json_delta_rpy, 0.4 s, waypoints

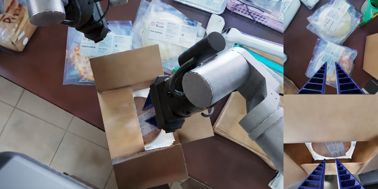R 300 -52 202, -23 29 -93, -78 -62 0, 26. L 468 144 175, 29 -29 -91, -71 -70 0, 21. Camera 192 -89 1004, 18 9 -98, 44 -90 0

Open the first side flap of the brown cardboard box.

{"right": {"position": {"x": -15.3, "y": 16.4, "z": -1.2}, "rotation": {"roll": 0.0, "pitch": 0.3, "yaw": 0.1}, "grip": 0.24}, "left": {"position": {"x": -1.1, "y": -0.3, "z": -1.8}, "rotation": {"roll": 0.1, "pitch": 0.2, "yaw": 0.0}}}
